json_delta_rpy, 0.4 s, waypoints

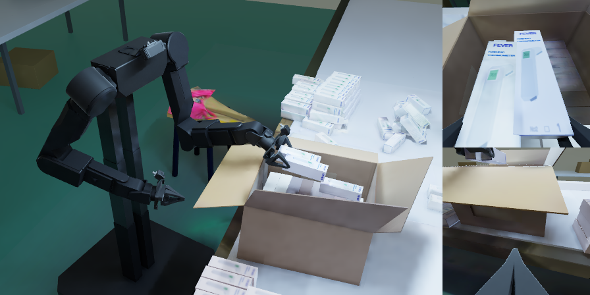R 350 -74 163, 90 42 -14, 42 -91 -1, 0. L 642 210 272, 84 15 -52, 18 -98 1, 80. Base. Camera 1146 -1090 1266, -43 70 -56, 85 53 0

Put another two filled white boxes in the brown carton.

{"right": {"position": {"x": 0.0, "y": -0.1, "z": 0.0}}, "left": {"position": {"x": 55.3, "y": -0.7, "z": -22.8}, "rotation": {"roll": 0.0, "pitch": 4.3, "yaw": -0.3}, "grip": 0.40}}
